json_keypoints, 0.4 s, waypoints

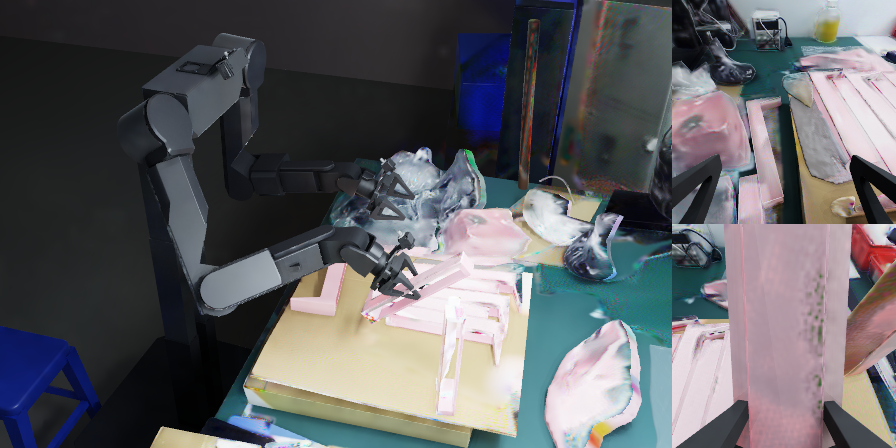R 578 -162 280, 86 2 -51, 3 -100 2, 37. L 448 235 223, 94 2 -35, 1 -100 -1, 99. Camera 854 -1473 1361, -27 78 -56, 94 33 0
{"right": {"points": [475.2, -163.6, 341.1, 577.5, -133.1, 279.4, 579.2, -190.2, 280.4]}, "left": {"points": [336.0, 233.0, 265.0, 449.1, 175.3, 222.2, 447.5, 294.6, 223.4]}}

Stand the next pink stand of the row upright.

{"right": {"points": [448.7, -238.2, 298.5, 568.5, -226.4, 295.7, 568.8, -246.4, 295.8]}, "left": {"points": [336.0, 233.0, 265.0, 449.1, 175.3, 222.1, 447.5, 294.6, 223.3]}}
